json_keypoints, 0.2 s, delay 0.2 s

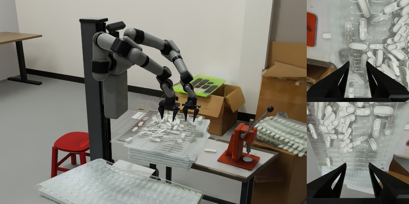R 352 -104 215, -10 -1 -100, 99 4 -10, 59. L 426 86 145, 0 -29 -96, -100 -5 1, 44. Camera 872 -1632 899, -35 87 -34, 93 37 0
{"right": {"points": [364.2, -102.9, 334.7, 313.3, -106.0, 219.1, 391.5, -102.5, 211.4]}, "left": {"points": [425.8, 120.7, 259.7, 394.1, 84.8, 145.1, 457.9, 87.9, 144.3]}}

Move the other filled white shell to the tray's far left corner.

{"right": {"points": [353.7, -124.2, 362.4, 304.1, -128.1, 246.2, 383.5, -124.4, 239.6]}, "left": {"points": [417.3, 60.8, 246.6, 386.2, 19.3, 133.6, 450.8, 22.2, 133.3]}}
